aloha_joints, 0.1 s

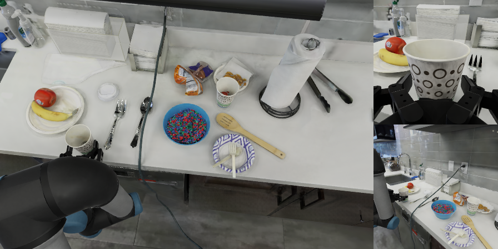R joints -158 -40 128 -255 -103 3, 525 292 61, 97 14 -22, 14 -99 0, 78. Camera 142 -74 950, 46 0 -89, 0 -100 0
[-2.764, -0.695, 2.234, -4.447, -1.802, 0.056, 0.92]

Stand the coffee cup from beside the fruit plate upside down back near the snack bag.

[-2.756, -0.573, 2.164, -4.641, -1.815, 0.023, 0.92]
